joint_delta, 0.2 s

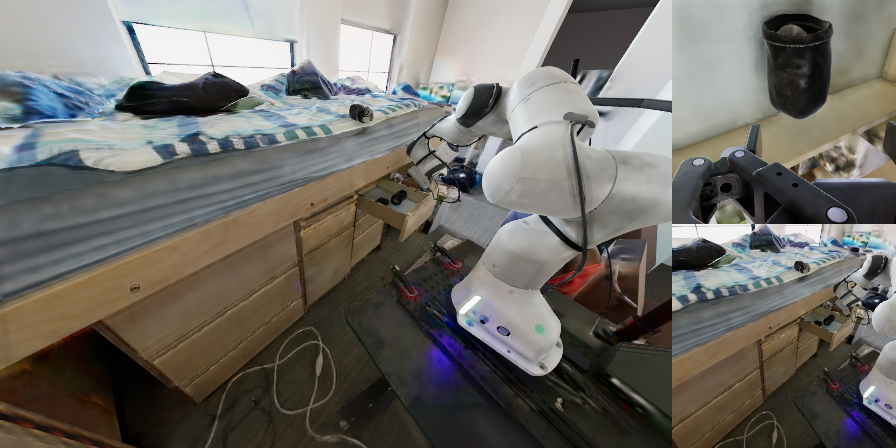R joints -45 67 12 -76 43 171 -7, 649 -500 -420, 56 -13 -82, 82 23 52, 87. Camera -48 488 111, 66 -46 -59, -54 -84 4

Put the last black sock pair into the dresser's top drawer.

R484353522307506516444501
